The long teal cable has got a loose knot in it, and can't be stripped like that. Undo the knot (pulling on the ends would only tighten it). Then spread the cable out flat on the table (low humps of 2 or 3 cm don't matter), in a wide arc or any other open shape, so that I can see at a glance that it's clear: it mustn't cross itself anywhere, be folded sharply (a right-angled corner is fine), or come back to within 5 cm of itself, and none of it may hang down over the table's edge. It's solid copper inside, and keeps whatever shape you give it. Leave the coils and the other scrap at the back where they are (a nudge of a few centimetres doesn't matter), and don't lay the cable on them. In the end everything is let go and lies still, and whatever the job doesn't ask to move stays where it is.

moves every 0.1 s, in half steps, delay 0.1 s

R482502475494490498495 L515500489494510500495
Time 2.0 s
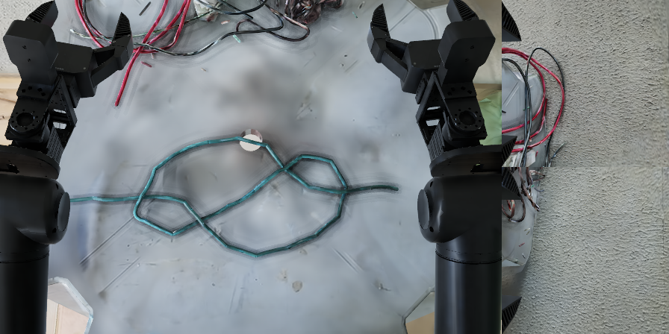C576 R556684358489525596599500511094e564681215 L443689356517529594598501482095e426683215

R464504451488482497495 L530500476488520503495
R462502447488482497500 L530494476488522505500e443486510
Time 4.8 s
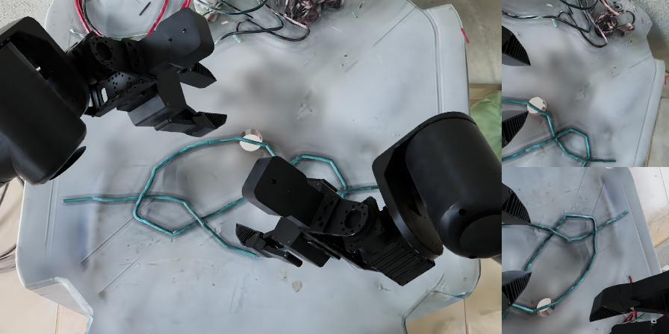C576 R499690280448582524543500590051e595657246 L488690318554583515528500404051e398650258

R484504475497490492495 L515500491498510506494
R482502475498492494500e499468536 L515498491498510506500e504474524
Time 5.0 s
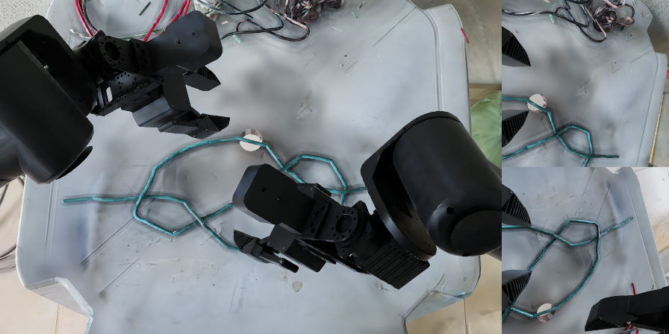C576 R497690277450584522540500592047e595654249 L489691316553584513524499403047e399648260

R485502483498494494500e507462534 L511498493500508506500e502474520
R493502485500492494500 L506498498500506504500
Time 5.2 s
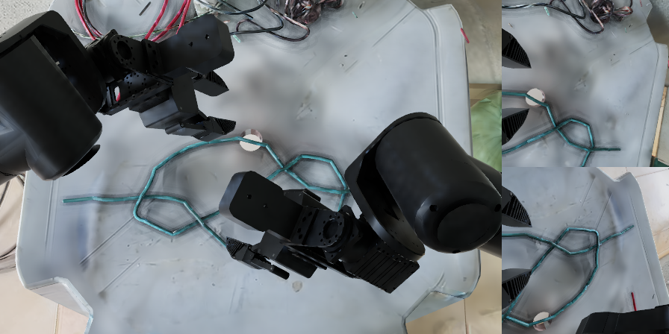C576 R495690275451585520538501593046e595651252 L491690315552585511521500402045e399646262

R493502489500494496500 L506500496500504504500
R491502487498496498500e504472522 L506500496500504504500
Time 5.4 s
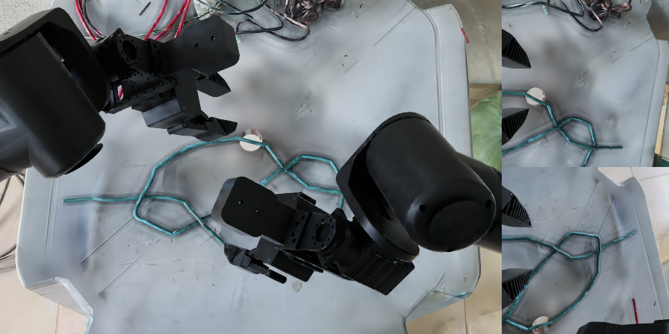C576 R495690274451585518535500594046e595649255 L491691315551586510520500402045e399645263

R491502489500496498500e506464524 L510498495500506502500
R497502492502494494500 L508498495500506502500
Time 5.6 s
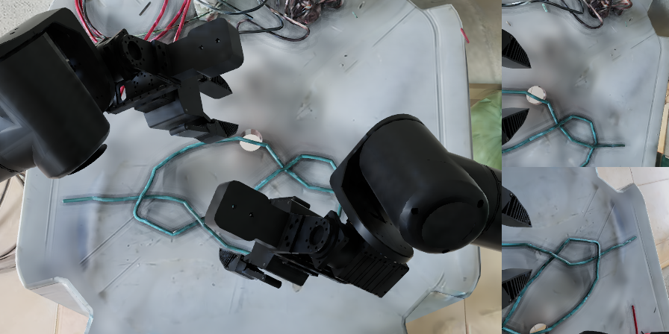C576 R494690272451586517534500594046e595646257 L492691314550586509517500402045e400644264

R495502490500496496500 L506498498e501482512
R496500496 L504498500e499484510
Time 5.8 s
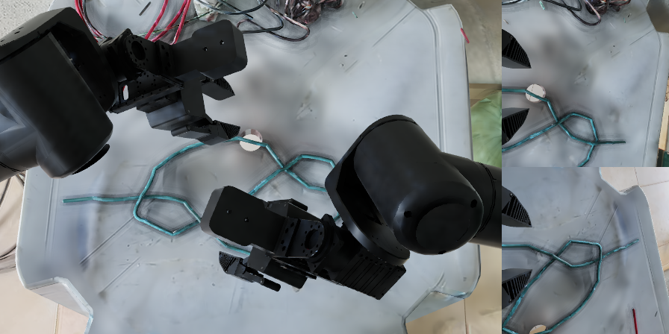C576 R493690271453586517533500595046e595645258 L493691313550586508516500401045e400643264

Re504488506 L496498504
Re504488504
